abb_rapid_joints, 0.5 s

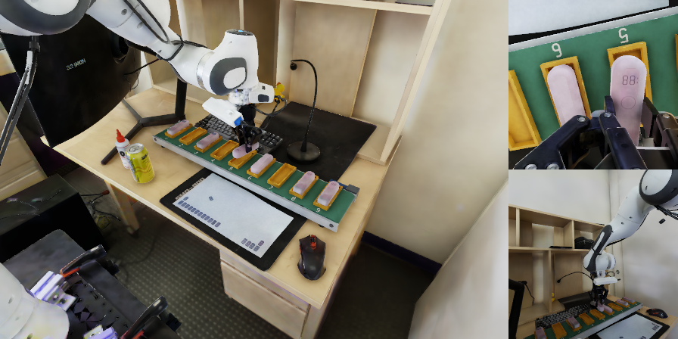R joints 11 37 -13 -98 11 136 5, 678 -2 103, 2 0 -100, 23 97 1, 30. Camera 86 -468 632, 62 45 -64, 58 -81 -1
MoveAbsJ [10.9,36.6,-12.7,-98.4,10.9,135.6,5.2], vmax, fine, tool0;
g_MoveTo 29.8;

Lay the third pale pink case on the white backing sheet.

MoveAbsJ [12.6,28.2,-19.4,-113.7,14.0,140.2,22.5], vmax, fine, tool0;
g_MoveTo 0.1;
